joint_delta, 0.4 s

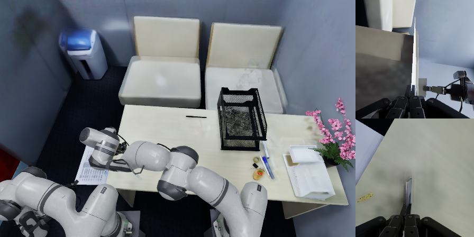R joints 64 60 -4 -58 -14 104 41, 403 293 60, 17 -34 -93, 39 -84 38, 3. L joints 69 74 15 -100 -67 68 79, 258 586 -52, 76 -64 12, 2 21 98, 2. Camera -143 -1 1271, 54 -3 -84, -2 -100 2

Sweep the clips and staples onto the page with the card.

R501553520606530472499497 L498499500497503500502498
